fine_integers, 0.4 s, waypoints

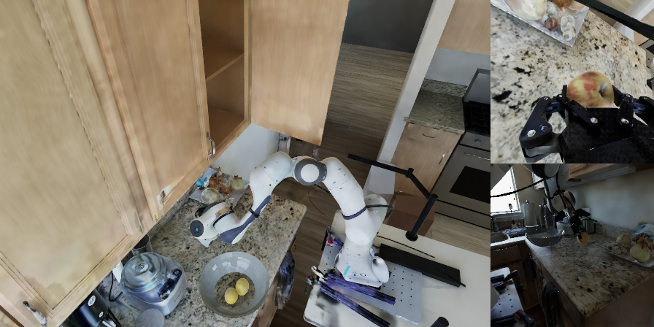R 592 105 79, -3 -69 -72, -89 -31 33, 80. Camera 114 932 1273, 33 -70 -64, -91 -42 0
59153,10538,7892,20633,-12902,4815,8027

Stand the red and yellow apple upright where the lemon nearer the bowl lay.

59781,9965,3753,20817,-11985,4792,4079
